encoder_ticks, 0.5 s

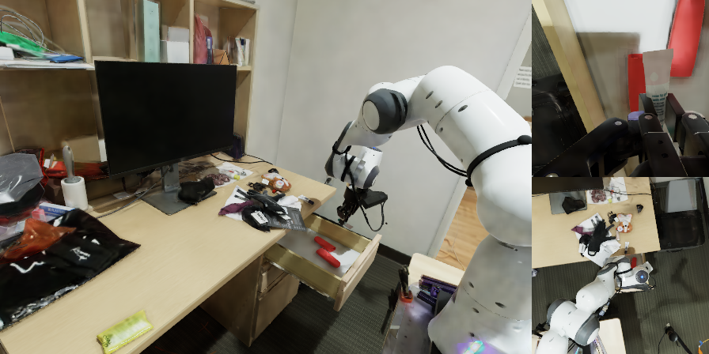R joints -30 61 -22 -94 51 151 -67, 513 410 -46, 2 11 -99, -95 31 2, 14. Camera -580 163 603, 78 47 -42, 55 -83 11
1702,2743,1803,976,2628,3766,1290,14

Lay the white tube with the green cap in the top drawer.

1600,2923,1914,1094,2668,3885,1214,0
